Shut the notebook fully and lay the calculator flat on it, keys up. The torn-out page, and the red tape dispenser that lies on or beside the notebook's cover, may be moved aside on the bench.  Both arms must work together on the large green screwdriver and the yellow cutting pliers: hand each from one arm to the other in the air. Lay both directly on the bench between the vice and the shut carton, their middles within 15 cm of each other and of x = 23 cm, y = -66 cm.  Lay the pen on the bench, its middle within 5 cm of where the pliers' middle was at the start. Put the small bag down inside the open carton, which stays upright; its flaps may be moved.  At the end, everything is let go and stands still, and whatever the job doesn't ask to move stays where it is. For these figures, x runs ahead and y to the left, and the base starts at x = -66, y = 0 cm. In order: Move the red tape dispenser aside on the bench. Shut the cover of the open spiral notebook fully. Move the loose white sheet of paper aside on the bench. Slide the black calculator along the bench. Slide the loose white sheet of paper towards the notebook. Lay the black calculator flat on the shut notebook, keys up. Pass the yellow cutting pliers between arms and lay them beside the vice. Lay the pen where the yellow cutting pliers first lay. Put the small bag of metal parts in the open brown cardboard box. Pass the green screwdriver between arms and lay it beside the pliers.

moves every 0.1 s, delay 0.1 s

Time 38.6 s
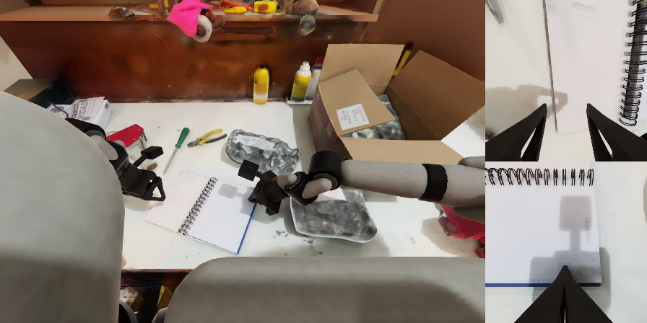C545 R501626330442579522534499594000e599556286 L434623331530595510589476462049e410523263

L502496502
L501497501
L501498500
hold
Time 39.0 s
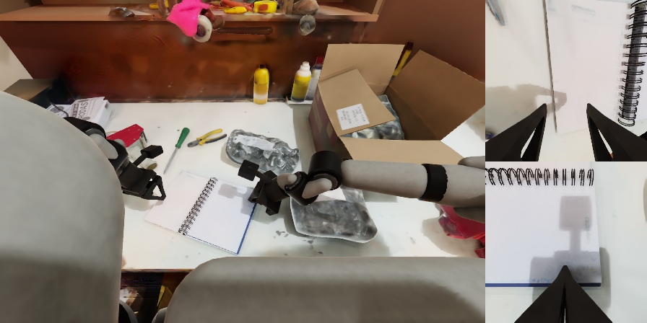C545 R501626330442579522534499594000e599556286 L435623332530595510589475463049e410523263

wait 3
L501501500
L502504499
L503506499
L503507499
L503508499
L502507499
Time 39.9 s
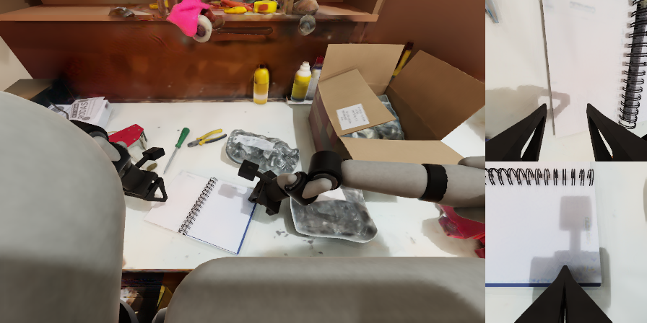C545 R501626330442579522534499594000e599556286 L436624331531595510589475463049e410524264

L501507499
L500507499
L500507499
L500506499
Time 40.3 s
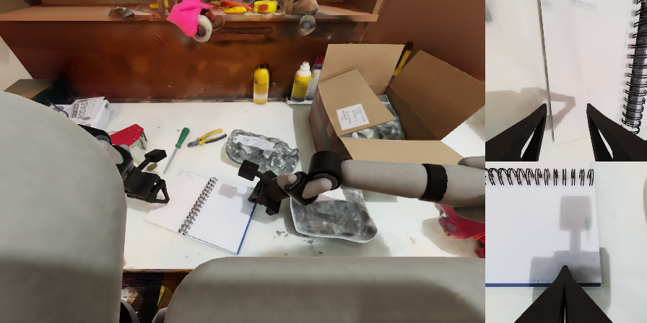C545 R501626330442579522534499594000e599556286 L436627331531595510589475463049e410525264

L499506500
L499506500
L499507499
L499506499
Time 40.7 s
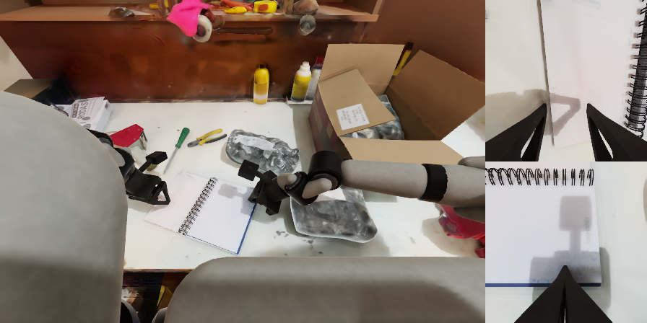C545 R501626330442579522534499594000e599556286 L437628331531594510589474463049e410526265

L498506500
L498507500
L500500500500500500500
hold
L500500498
L500501498
L502500498
L505500497
L507500496
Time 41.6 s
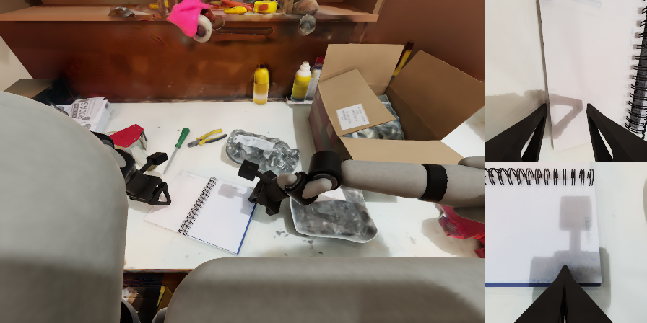C545 R501626330442579522534499594000e599556286 L437629331531594510589474463049e410527265

L508500496
L507501495
L508501495
L508498494
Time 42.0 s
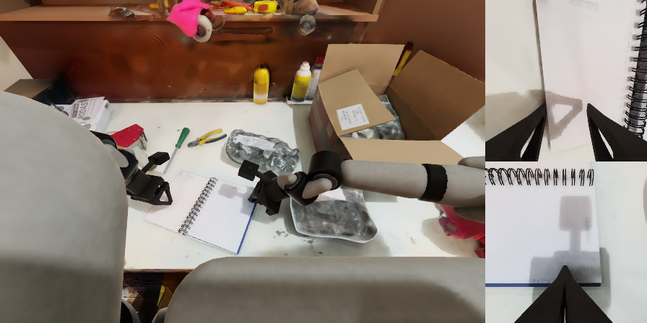C545 R501626330442579522534499594000e599556286 L438629331530595511590476464050e410527265

L508495494
L508492495
L509490496
L510487495
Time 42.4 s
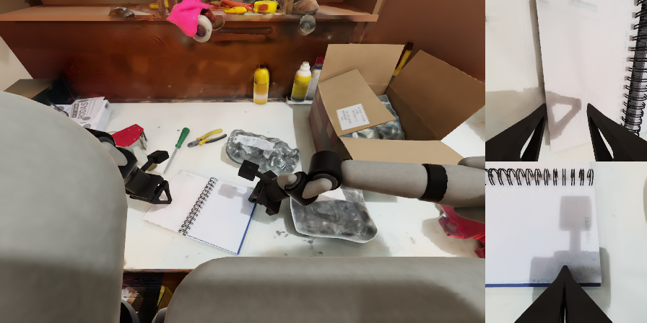C545 R501626330442579522534499594000e599556286 L438627331529595512590477464050e410525264

L511485495
L511491496
L510497496
L509500496
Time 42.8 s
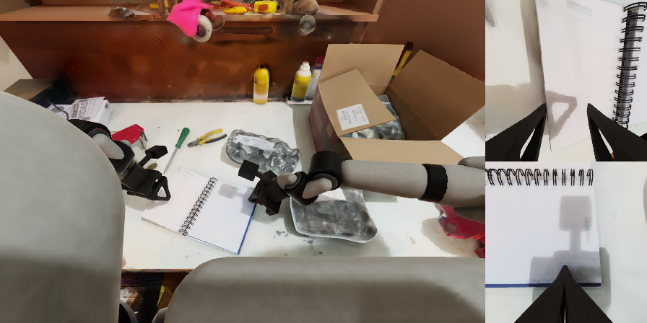C545 R501626330442579522534499594000e599556285 L438622331529595512590477464050e410523263

L509500496
L509500496
L509500496
L509500496
L509500496
L500499499498502494500
L491497502496503490500
L486499504495503488500
L483501506496503489500
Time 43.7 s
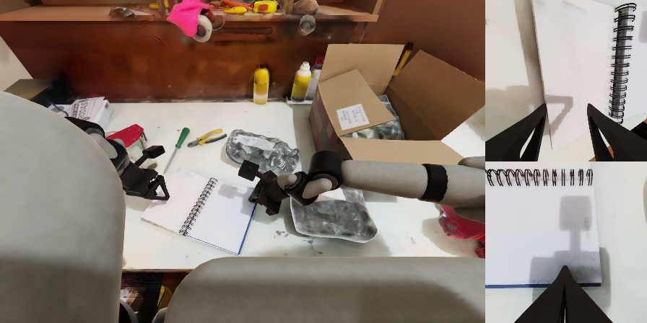C545 R501626330442579522534499594000e599556285 L438621331539592507586466463050e410524263

L487508502495503488500
L492513500495503488500
L502511498497502492500
L508507497499501496500
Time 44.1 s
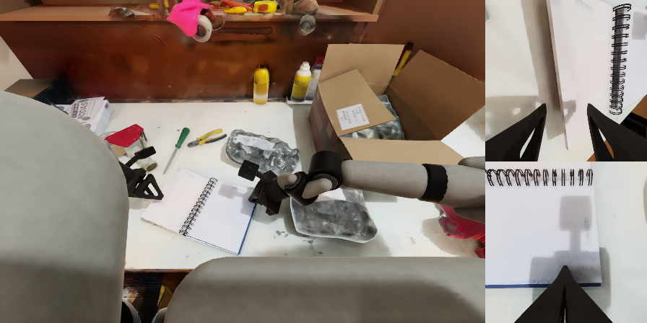C545 R501626330442579522534499594000e599556285 L434624331554584500578450463050e410527266

L511502497
L513500496
L508498497
L503498496
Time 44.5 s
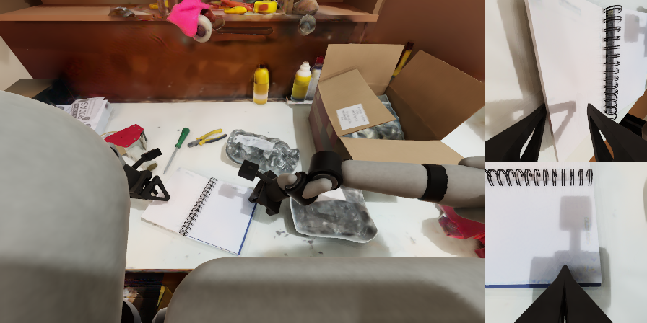C545 R501626330442579522534499594000e599556285 L439625331557582499576447462050e410528266

L501489497
L502481497
L506474496
L508471495
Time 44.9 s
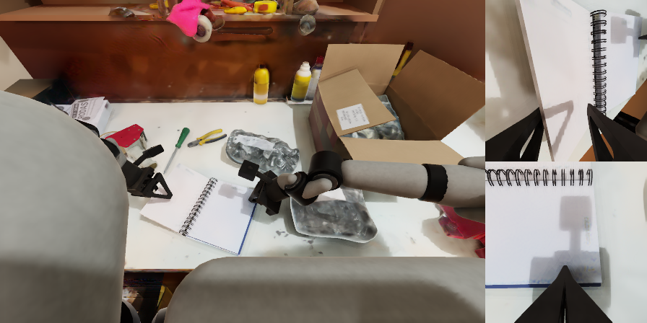C545 R501626330442579522534499594000e599556285 L442620330558582499575447461050e410525265

L512470493
L514470492
L512475492
L515479492
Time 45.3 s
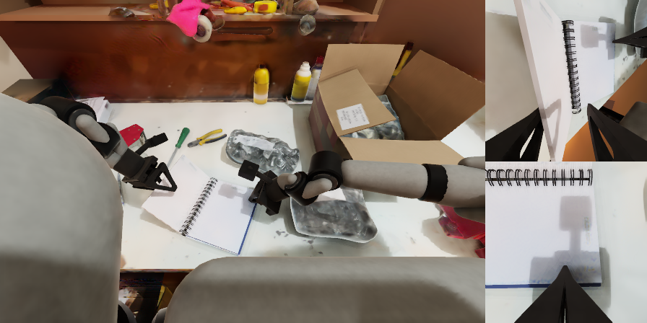C545 R501626330442579522534499594000e599556285 L449608328558582499575446461050e410520261

L519480491
L522481490
L523485490
L526490488
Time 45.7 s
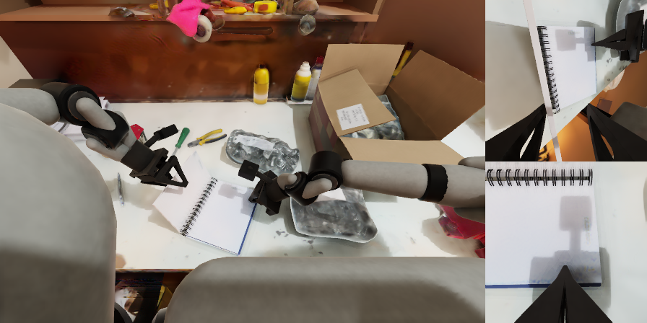C545 R501626330442579522534499594000e599556285 L459600325558582499575447461050e411516258

L527492487
Re501505498 L528497489
Re501505498 L529503489
L530505489
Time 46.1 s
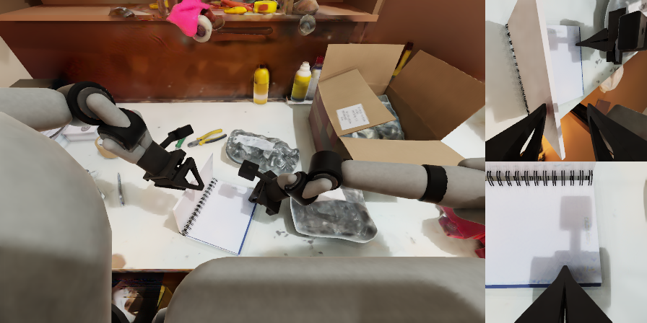C545 R501626330442579522534499594000e599556285 L470597319557582499576447463050e412515258

R506487497 L529511489
R513475495 L527516491
R517469497 L527518490
R513463503 L524523490
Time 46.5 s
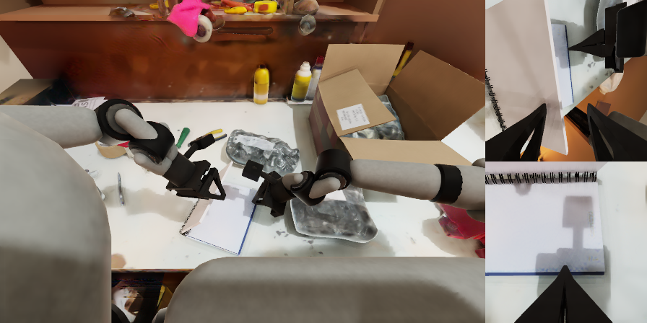C545 R504623327442579519534502594000e602553283 L482602315557582500576448462050e412518262

R511460503 L521527491
R508461503 L518527491
R505461504 L511524494
R502459504 L506523497
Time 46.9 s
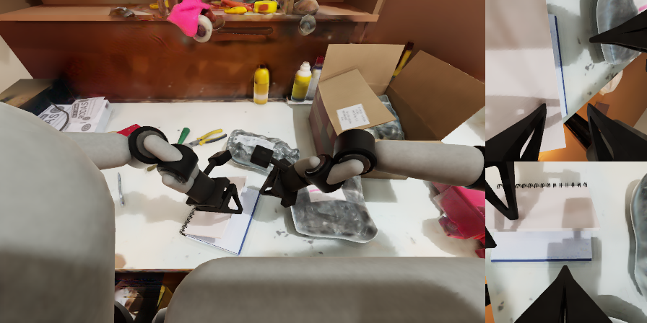C545 R509610326442579520534502594000e606544280 L491611312557582499576446462050e413525267

R499458505e500467499 L503523498
R499473505e498473499 L500522499
R500487505 L499519500
R500496503 L497516500e504502507
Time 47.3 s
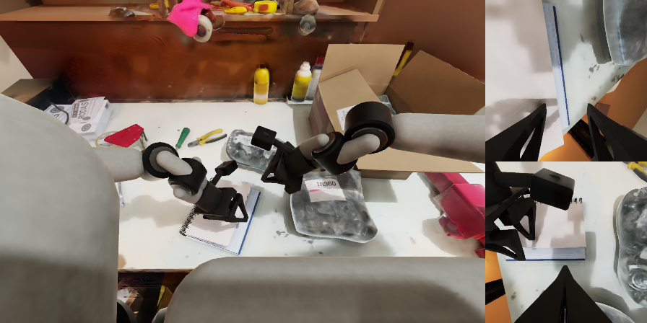C545 R508598327442579520533500594000e606535279 L494618311558582499575446462050e413530271

R500497503 L497514500e505499506
R500496503e498489500 L497506502
R499496503e498489500 L497503504
R500495504 L496496503
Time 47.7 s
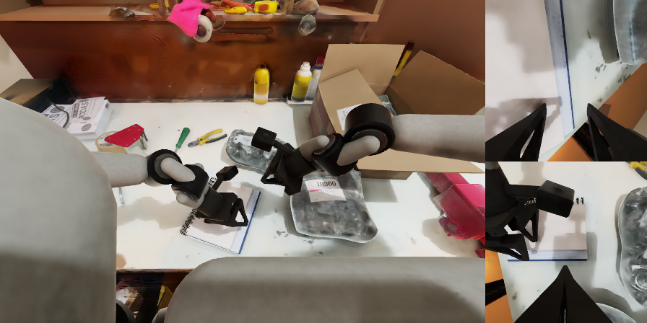C545 R509599326442579520534501594000e606533279 L494621311557582498576447463050e414530272

R499495504 L496491502
R500498501 L497488502
R499498501 L497489500
Re497488501 L496491501
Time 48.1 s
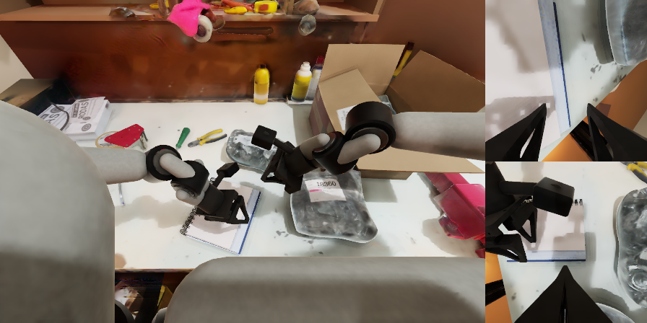C545 R508598327442579521534500594000e606532279 L495618311557582499575446462050e414528272

Re496486500 L496492502
L496493502e503487499
R499498500 L496492502e504486499
L496493503
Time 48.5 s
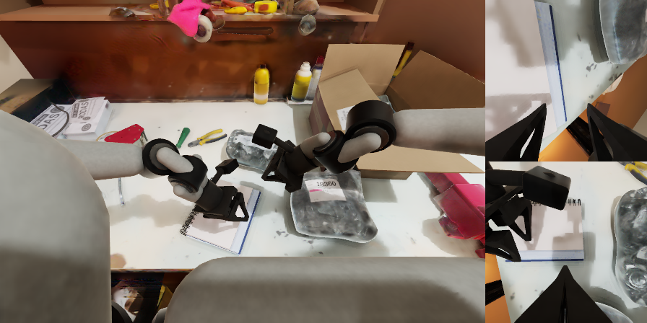C545 R509598328442579521534500594000e605529279 L494615311557582499576447462050e414525271

L499495503
hold
hold
hold
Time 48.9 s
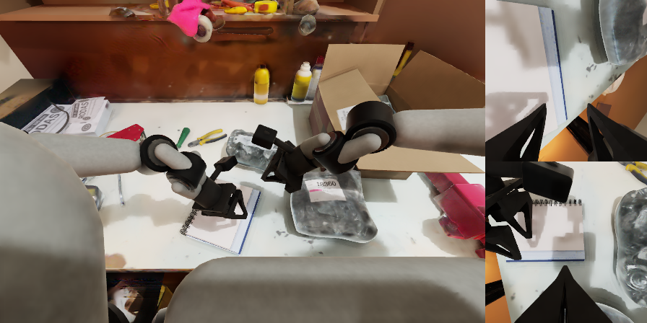C545 R509598327442579521534500594000e605529279 L493614311556583499576448462050e415523270

hold
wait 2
R496499493503494499532 L495490510504503503500
R492499485506489499532 L492479520508506505500
R491498483507488500525 L492476524510507504500
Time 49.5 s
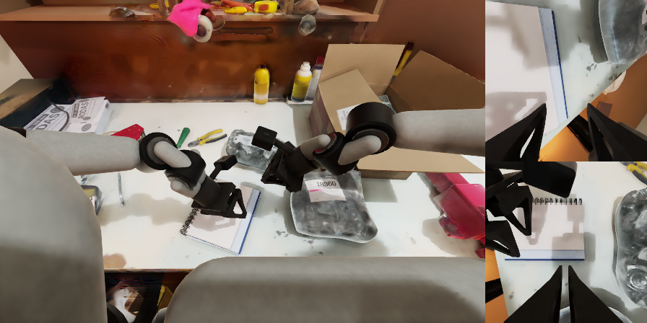C545 R508599326442579521531497595017e605529279 L492612312555584499576450459050e415522270

R489496481507488501506 L492474528511507504500
R492497484508487500500e498486496 L490474526511508506500
R492497485506489500500e496484497 L493477523510506505500
R493495490507490499500 L494477523509506504500
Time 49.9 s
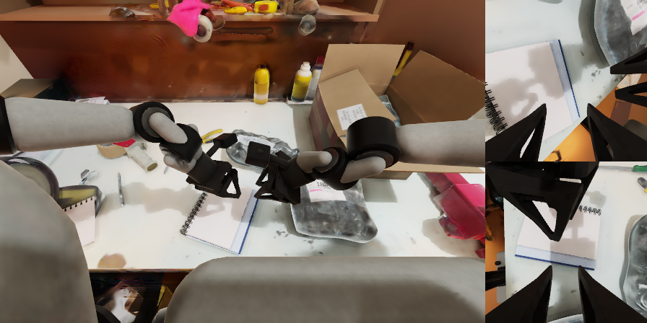C545 R504599318438577517514490598031e605527277 L489602322550587506574461446050e416517269

R491495492508489500500 L492476524508506504500
R491499486506488500500 L492473528509506505500
R489498484507487500500e495489501 L493472528509506505500
R489496485508487500500e493486502 L493472526508507505500
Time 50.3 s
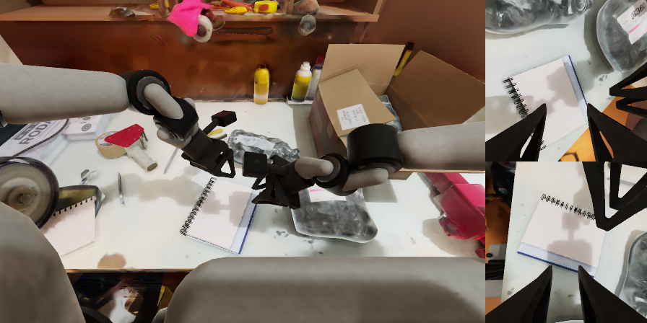C545 R502599315436576515500480598031e604524277 L486594331545588511572471436050e417514269

R490496489508488500500 L492472526508507505500
R491497493509488499500 L493472527509507506500
R489500488508486499500 L493473527510508506500
R490498490506489500500 L495477521508507505500
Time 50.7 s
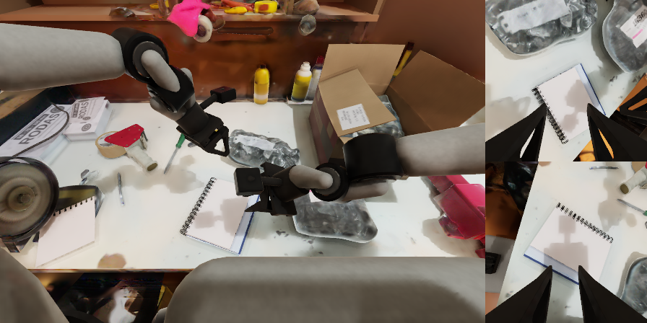C545 R497598309434574512483470594031e602521278 L483584341540590516566484427050e419510270

R487498489507490501500e489490507 L494477521508507506500
R484499487509489501500e486490511 L493475524509508506500
R482497489509489501500 L494473525509507505500
R478496492510488502500 L497483514505503503500
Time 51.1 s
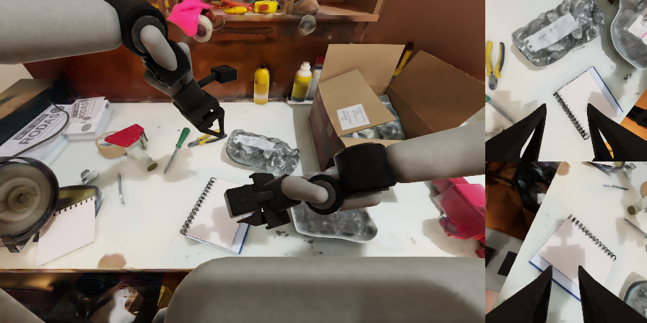C545 R492598304432573508470462587031e598519281 L480575350536591522559497419050e421508271

R475498491512486502500 L500494505
R472499494513484502500 L501498502
R472499498512484502500e476498520 L501498502
R473501506512484502500e475500520 L501497502
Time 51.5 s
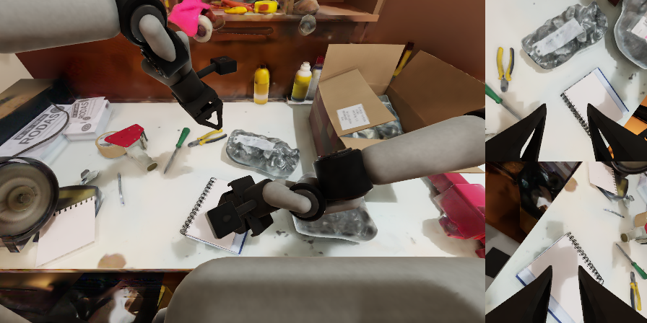C545 R482598301429570505455449573031e591520288 L479573351534591524558499418050e421507272

R472502509513484503500 L500497502
R475504511513484503500 L500497502
R478504511513484503500 L499498502
R483504513513485503500
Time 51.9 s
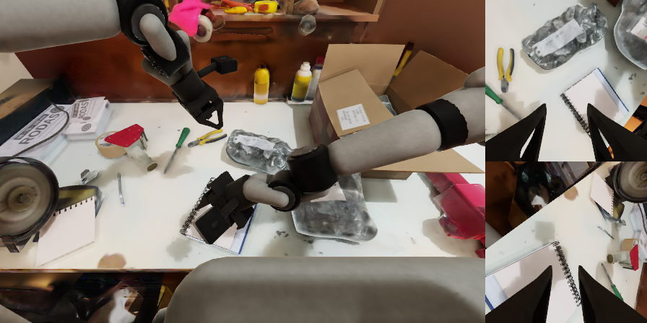C545 R473600305426567501443436552031e583522295 L479572352534591524558500418050e421507272

R484503513513486504500
R484503514513486505500
R483503515513486505500
R484503517513487505500
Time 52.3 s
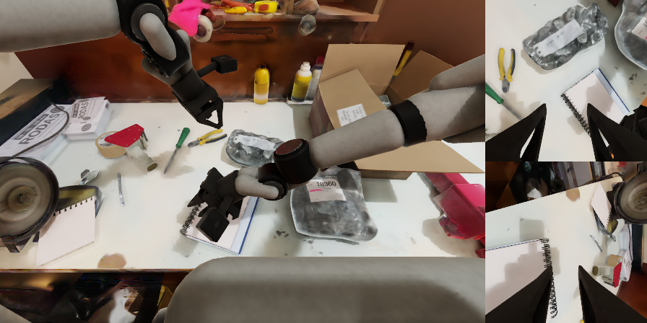C545 R467603310423564497437427527031e577525299 L479572352534591524558500418050e421507272

R486502514511489505500
R489501511508491504500
R491501509506493503500
R491499509506494503500
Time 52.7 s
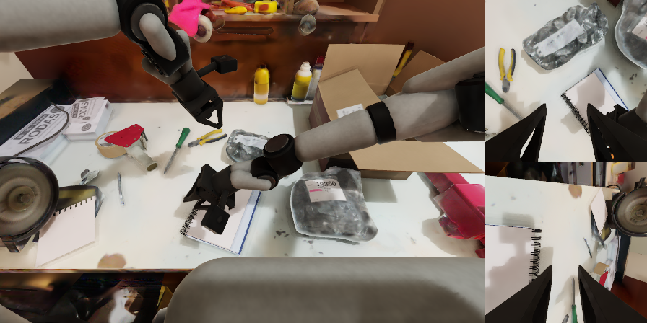C545 R464606316421562494438422508031e572528302 L479572352534591524558500418050e421507272

R492499506505495503500
R493498506504496502500
R494499506504496502500
R494499507505496503500
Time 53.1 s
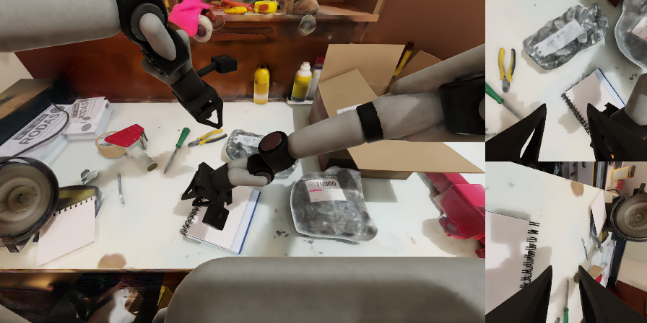C545 R462607318421561492439421500031e569530303 L479572352534591524558500418050e421507272

R494499505504496503500
R495497503502498502500
R496496502
R498496501
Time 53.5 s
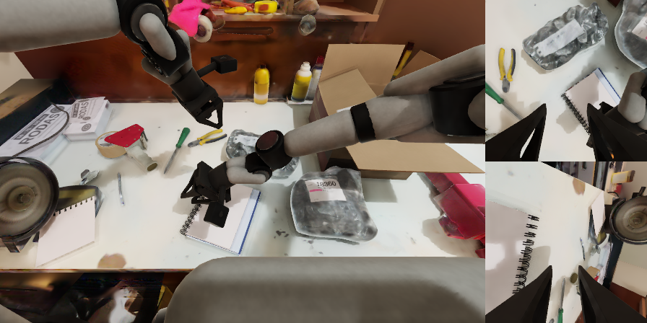C545 R461608320420560492440420495031e568531304 L479572352534591524558500418050e421507272

R498496501
R498496501
R498496501
R498497501
R499498500
hold
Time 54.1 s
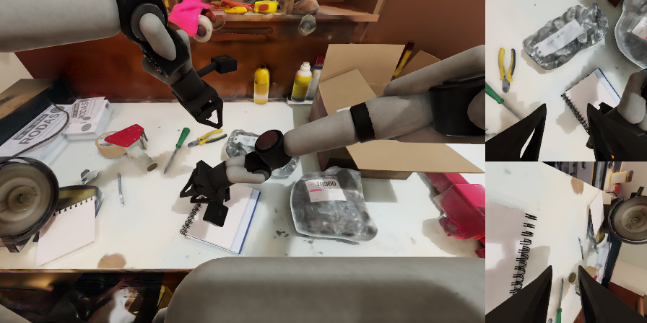C545 R460607320420559492441419494031e567531304 L479572352534591524558500418050e421507272

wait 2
B503504506
B506508512
B509512516
B511514518
B511515519
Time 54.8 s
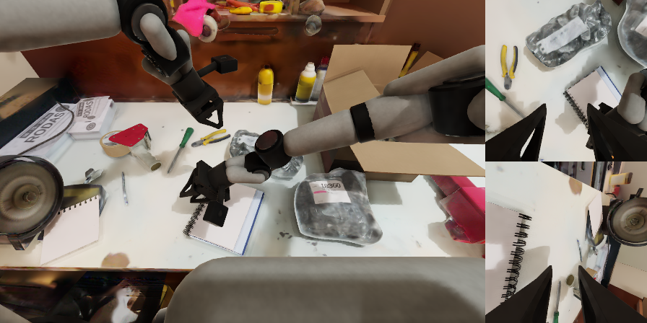C546 R461607320420559491441419494031e569531305 L481572352534591525558500419050e423507272

B512515519
B512515519
B512515519
B512515518
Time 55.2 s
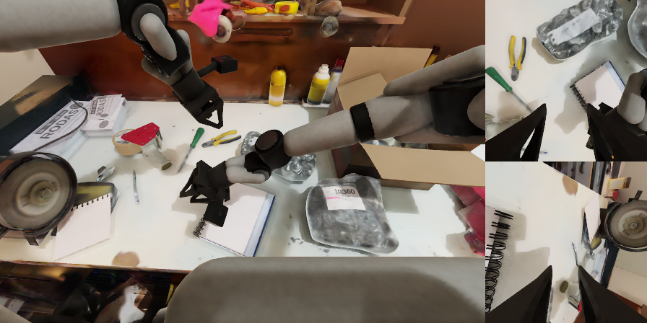C546 R463607319420559491441419494031e570531304 L482572351534591524558500418050e424507271

B512515518
B512515518
B512515518
B512515519
